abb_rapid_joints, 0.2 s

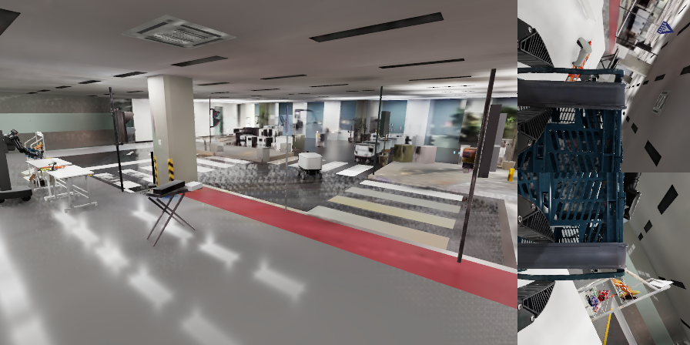R joints -16 -41 37 -78 -53 2 73, 367 -83 203, -1 100 2, 90 2 -44, 46. L joints -55 56 -111 -63 101 -32 -85, 367 213 202, 2 -100 2, -90 -1 44, 46. Camera -1186 -7449 1100, 77 60 -22, 62 -79 0
T_ROB_R: MoveAbsJ [-15.8,-40.9,37.4,-77.5,-53.1,1.6,73.0], vmax, fine, tool0;
T_ROB_R: g_MoveTo 46.3;
T_ROB_L: MoveAbsJ [-55.2,56.2,-110.5,-62.6,100.9,-32.0,-85.0], vmax, fine, tool0;
T_ROB_L: g_MoveTo 46.0;

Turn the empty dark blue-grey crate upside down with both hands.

T_ROB_R: MoveAbsJ [-14.7,-39.3,37.3,-74.9,-59.2,8.4,72.5], vmax, fine, tool0;
T_ROB_R: g_MoveTo 0.6;
T_ROB_L: MoveAbsJ [-52.1,54.2,-108.0,-59.3,106.5,-22.3,-88.7], vmax, fine, tool0;
T_ROB_L: g_MoveTo 0.5;
